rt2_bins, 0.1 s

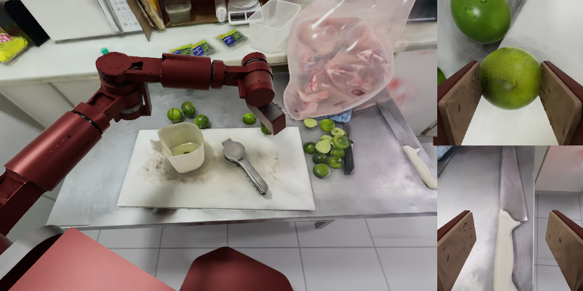R 679 -341 119, 56 30 -77, 47 -88 0, 49. L 615 112 42, 21 -15 -97, -58 -82 0, 36. Base. Head 25 58. Camera 173 34 611, 46 30 -84, 42 -90 -9

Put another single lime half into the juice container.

0 128 128 128 128 128 128 90 124 132 146 128 129 127 142 128 128 128 128 128
